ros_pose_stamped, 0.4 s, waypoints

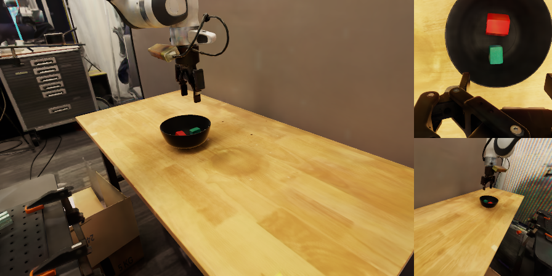R 639 163 149, -1 -1 -100, 4 100 -1, 83. Camera 266 -532 409, 46 76 -46, 84 -55 -5
pose: {position: {x: 0.6386, y: 0.1630, z: 0.1493}, orientation: {x: -0.018, y: -1.000, z: 0.003, w: 0.004}}
gripper: {position: 0.0827}

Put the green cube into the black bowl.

pose: {position: {x: 0.6384, y: 0.1615, z: 0.1514}, orientation: {x: -0.016, y: -1.000, z: 0.002, w: 0.001}}
gripper: {position: 0.0829}
